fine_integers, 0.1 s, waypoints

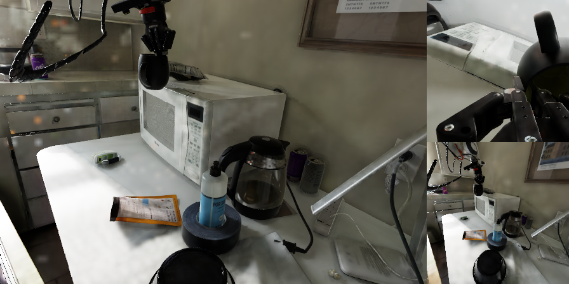R 574 172 405, 13 -17 -98, -16 97 -20, 9. Camera 68 -510 473, 70 60 -38, 67 -73 8
57411,17207,40486,-2690,29997,-2835,877

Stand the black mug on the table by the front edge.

52226,17884,39044,-2454,29667,-2651,44
